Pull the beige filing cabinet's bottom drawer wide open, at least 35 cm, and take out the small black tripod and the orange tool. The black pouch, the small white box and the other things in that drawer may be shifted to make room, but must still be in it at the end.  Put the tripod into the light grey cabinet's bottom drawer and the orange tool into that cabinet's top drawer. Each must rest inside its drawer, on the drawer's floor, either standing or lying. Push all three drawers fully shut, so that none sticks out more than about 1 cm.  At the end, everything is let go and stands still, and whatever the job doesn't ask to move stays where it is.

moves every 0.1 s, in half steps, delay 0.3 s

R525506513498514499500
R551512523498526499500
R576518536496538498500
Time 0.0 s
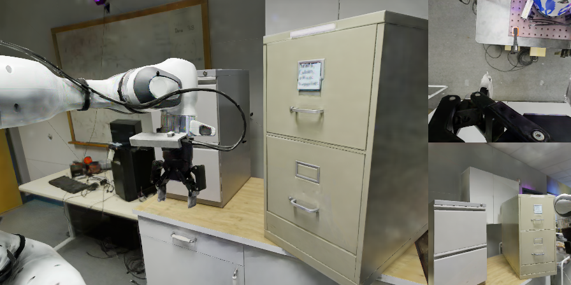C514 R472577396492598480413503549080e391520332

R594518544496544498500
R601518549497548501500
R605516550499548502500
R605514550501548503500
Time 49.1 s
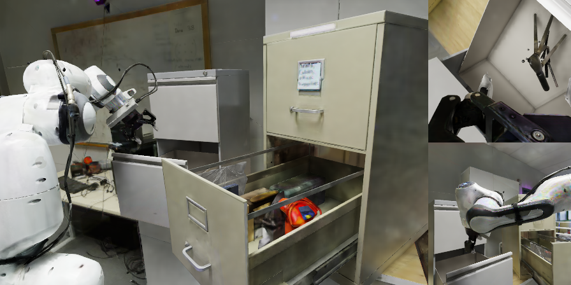C514 R430559522553580526418557494080e408516386

R492496484506506490500
R494498489505504493500
R497498492
hold
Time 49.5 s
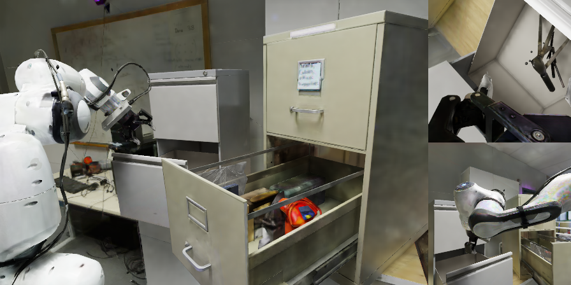C514 R429558519559576528421561500080e407515382

hold
hold
hold
hold
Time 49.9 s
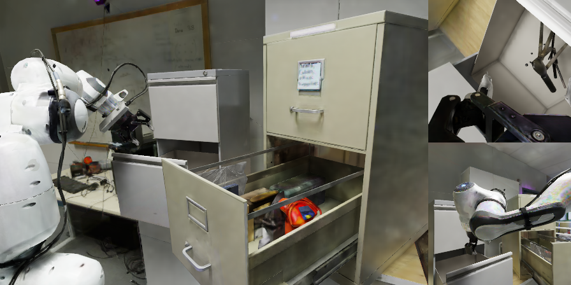C514 R428558518560575528422563502080e406515381

hold
hold
R488496478510506491500
R479494452520510482500
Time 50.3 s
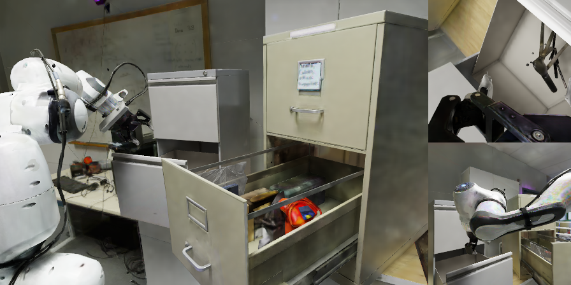C514 R428558518561574528422563502080e406515380

R470498427532512476500
R467504408536510476500
R477518399538504477500
R491530397540500478500
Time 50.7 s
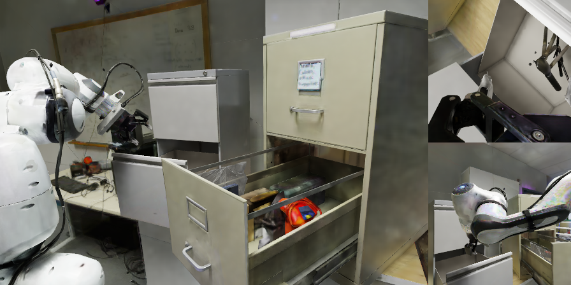C514 R427557516565569530426566508080e405514377

R508548404539496479500
R518560410537494483500
R529572421537490485500
R535576432536488487500
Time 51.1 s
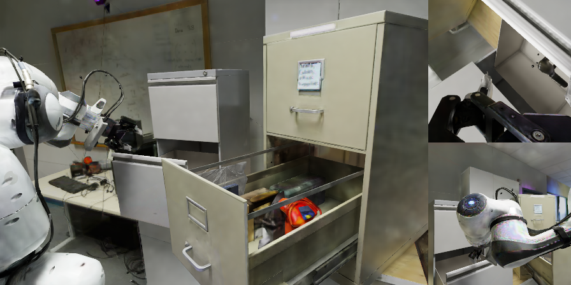C514 R422560504574552543435572525080e401513360

R537572442532488490500
R540568460530488491500
R543562481527488492500
R540546508522492494500
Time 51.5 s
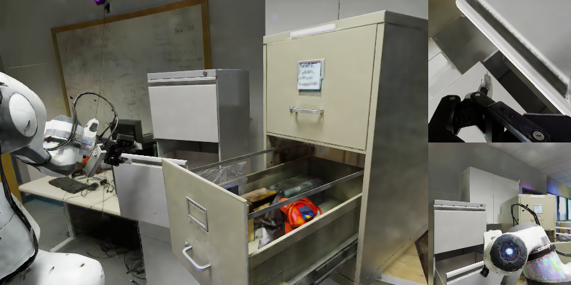C514 R424571496575539554439572533080e399514349

R538534529514496497500
R531514545509498499500
R526502558
R522494561
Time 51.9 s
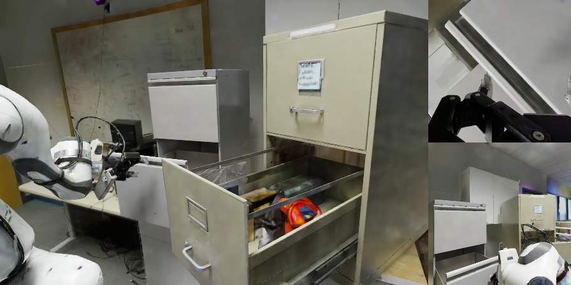C514 R431582492573527563441570539080e397515345

R517488563
R516488561
R517488559
R517488557
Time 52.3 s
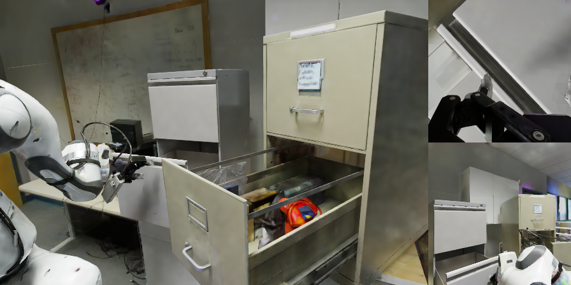C514 R434584496573526564441570540080e398514350

R519488558
R525488569
R532488585
R542488606
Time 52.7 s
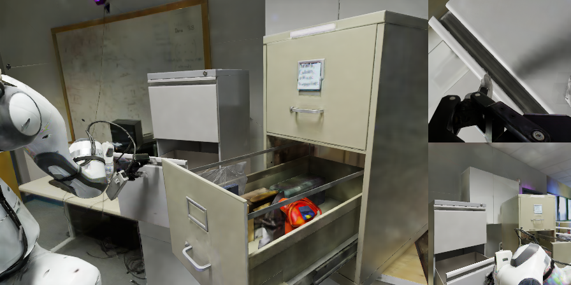C514 R436584500573526564441570540080e399513354

R551488623
R557488634
R561488640
R562488643
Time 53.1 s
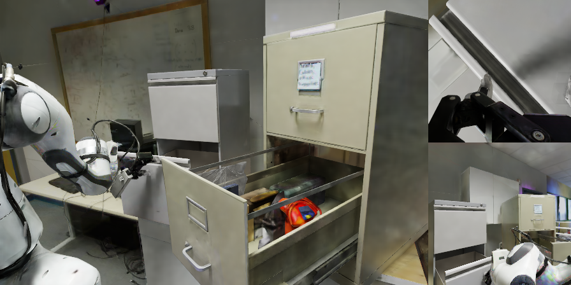C514 R438584505573525564441571539080e401513360

R560488642
R560488642
R560486642
R560486642
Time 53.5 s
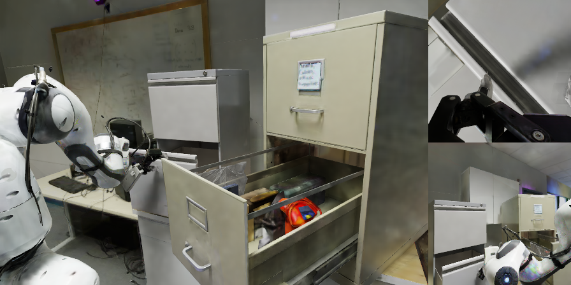C514 R445584520573526564440570540080e406514374

R560486642
R560486642
R560486642
R562486643
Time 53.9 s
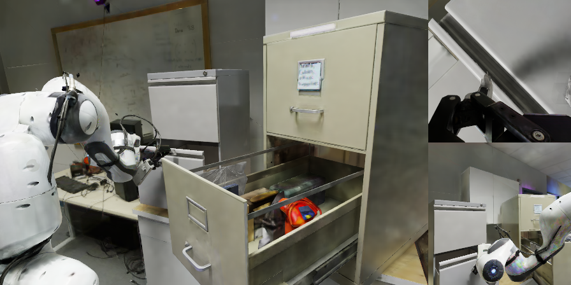C514 R452584533573526563440569540080e412517386

R562486643
R563486641
R555486627
R550486614
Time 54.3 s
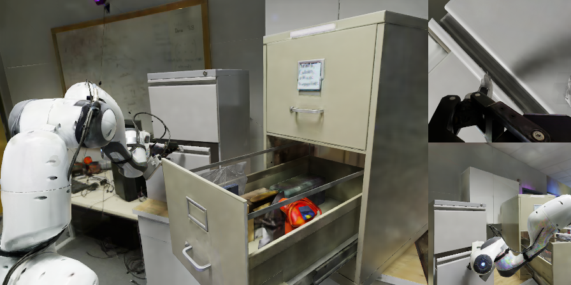C514 R458584546573527563440569540080e417522397

R542486598
R536488584
R533488572
R531488567
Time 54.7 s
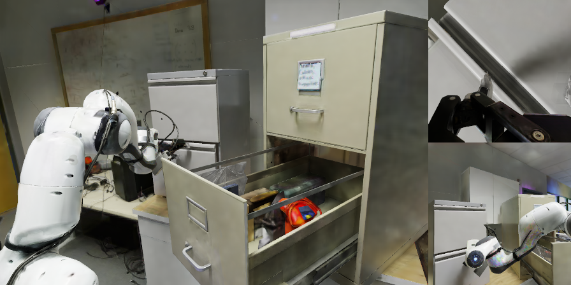C514 R463584558573527563440569540080e421527406

R525488554
R520488545
R507476514498500495500
R494464482497500492500
